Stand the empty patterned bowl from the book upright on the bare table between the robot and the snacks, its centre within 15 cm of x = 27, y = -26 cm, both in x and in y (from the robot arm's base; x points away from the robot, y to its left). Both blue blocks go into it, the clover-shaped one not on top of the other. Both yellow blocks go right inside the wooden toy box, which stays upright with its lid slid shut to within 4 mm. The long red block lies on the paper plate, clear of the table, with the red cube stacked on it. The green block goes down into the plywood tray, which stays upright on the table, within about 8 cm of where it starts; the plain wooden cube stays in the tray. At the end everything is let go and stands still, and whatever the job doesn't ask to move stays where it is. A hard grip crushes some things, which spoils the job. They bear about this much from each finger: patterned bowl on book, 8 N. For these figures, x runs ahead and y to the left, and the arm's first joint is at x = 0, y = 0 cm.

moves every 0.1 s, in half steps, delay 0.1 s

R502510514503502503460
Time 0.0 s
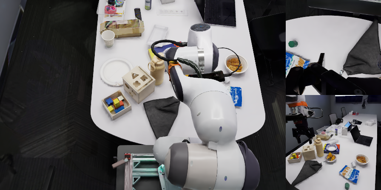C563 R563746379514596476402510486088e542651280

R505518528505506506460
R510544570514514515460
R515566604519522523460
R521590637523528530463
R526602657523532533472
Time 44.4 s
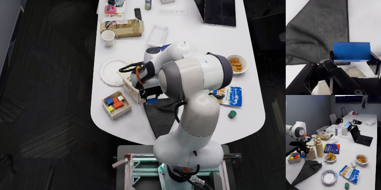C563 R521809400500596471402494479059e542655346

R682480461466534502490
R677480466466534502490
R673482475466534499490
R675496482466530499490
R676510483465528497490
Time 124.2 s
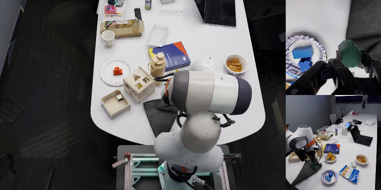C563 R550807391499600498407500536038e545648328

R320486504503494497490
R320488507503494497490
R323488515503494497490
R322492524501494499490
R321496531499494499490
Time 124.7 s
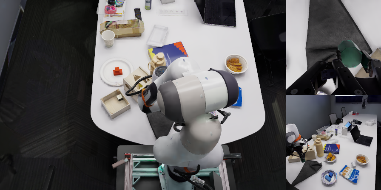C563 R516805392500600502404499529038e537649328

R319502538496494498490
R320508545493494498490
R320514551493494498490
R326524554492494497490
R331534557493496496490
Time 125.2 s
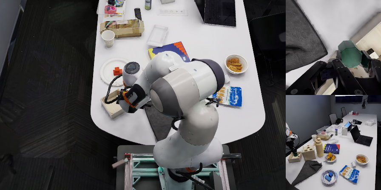C563 R482804399498600503402497521038e531653338

R358550553492498494490
R387566551493500493490
R426588547495502491490
R455606545496504493490
R479616533497504491490
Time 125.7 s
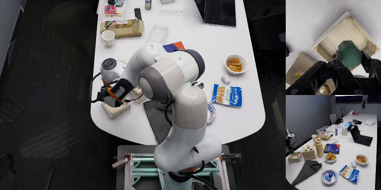C563 R461813405497600500402497517038e523664353

R489618524499504493490
R495612515500504494490
R497604511502504496490
R498580513504504496490
R500558514504504496490
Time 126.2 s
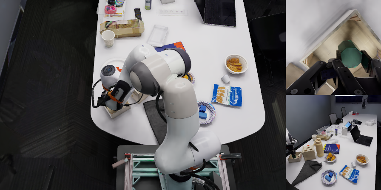C563 R460832406498600498402499517038e516675364

R498534516504504496490
R498516516504504496490
R499506517504504496490
R501502516506504495490
R502502514506504495490
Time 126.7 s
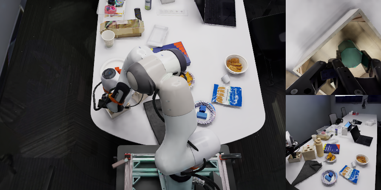C563 R460836406498600498402498518038e514679366

R502502511504504496490
R503502509
R503502506
R503502503
hold
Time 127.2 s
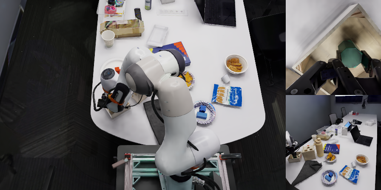C563 R460836408500600500402500519038e512679366

hold
hold
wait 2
R500500500499500499514
R500500500499500499512
R500500500499500499512
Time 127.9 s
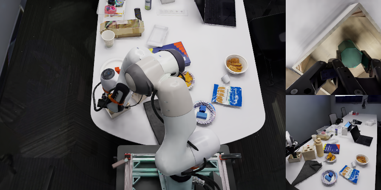C563 R460837408500600500402500519043e512679366

R501500499499498499507
hold
hold
hold
hold
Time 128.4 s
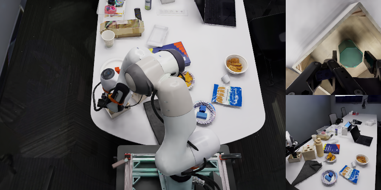C563 R460837408500600500402500520050e512680366

hold
hold
hold
hold
hold
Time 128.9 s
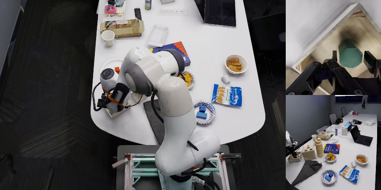C563 R460837408500600500402501519050e512679366

R504488496
R507476493497502497500
R509444492495502494500
R509412495490502493500
R506378497493502496500
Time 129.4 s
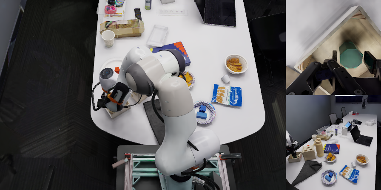C563 R460834407503600497402503518050e514677364

R506356497
R510364493
R516380485
R519412479
R519438477
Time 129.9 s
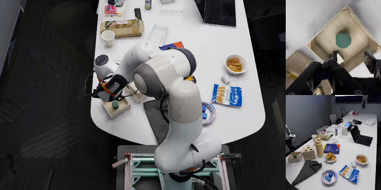C563 R459812409504600496402505518050e520667357

R518464478
R515480481
R513488482
R510490485
R509488486
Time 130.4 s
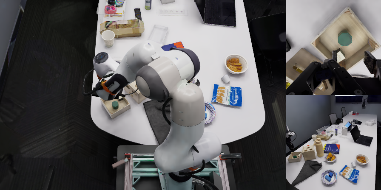C563 R460809408505600496402505518050e522663354

R509488486
R509488489
R507490493
R504494496
hold
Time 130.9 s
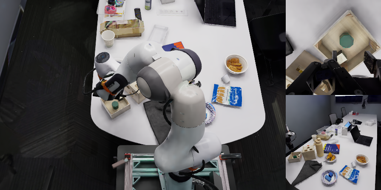C563 R461807406504600495402505519050e522662352

hold
R496504501
R496504504
R496504504
R496504504
R496504504
R496504504
R496504504
R496504504
R496504504
R496504504
R497504503
R497504503
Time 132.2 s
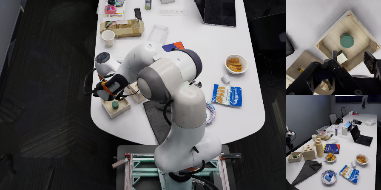C563 R461807406504600495402505519050e522662352

R497502503
hold
hold
hold
hold
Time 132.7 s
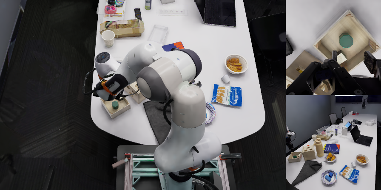C563 R461808407503600495402504519050e522662352

hold
hold
hold
hold
hold
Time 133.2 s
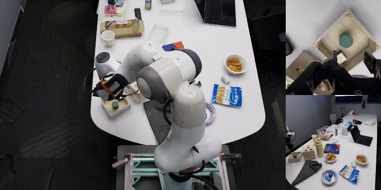C563 R461808407503600495402504519050e522662352

done
